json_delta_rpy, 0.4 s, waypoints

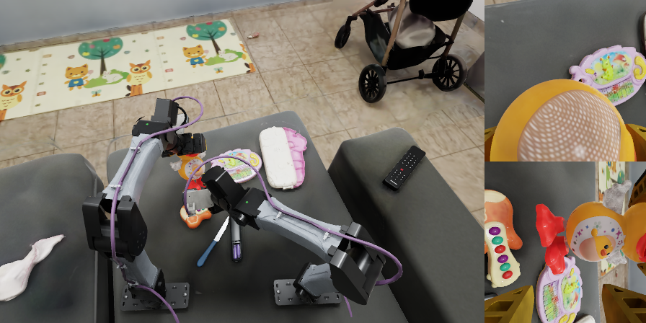R 274 67 196, 59 47 -65, 68 14 72, 47. L 419 136 202, 43 -23 -87, -3 -97 24, 83. Camera -109 -17 935, 54 -3 -84, -3 -100 1

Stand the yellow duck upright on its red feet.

{"right": {"position": {"x": -25.3, "y": -0.6, "z": -32.6}, "rotation": {"roll": 3.8, "pitch": 18.8, "yaw": -16.7}}, "left": {"position": {"x": -0.9, "y": 45.9, "z": 15.2}, "rotation": {"roll": -1.2, "pitch": -11.4, "yaw": -6.1}, "grip": 0.45}}
